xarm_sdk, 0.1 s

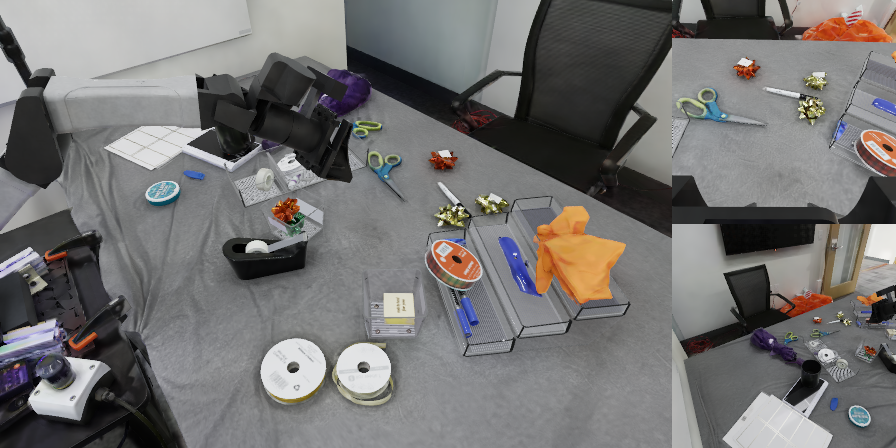R 623 -198 169, 80 -11 -59, -8 -99 7, 44. Camera 265 -733 624, 40 63 -67, 81 -58 -6
arm.set_servo_cartesian([623.5, -198.2, 169.2, 173.3, -53.3, 0.5])
arm.set_gripper_position(506)

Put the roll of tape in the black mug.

arm.set_servo_cartesian([610.2, -107.9, 185.0, 173.9, -50.4, 12.0])
arm.set_gripper_position(404)
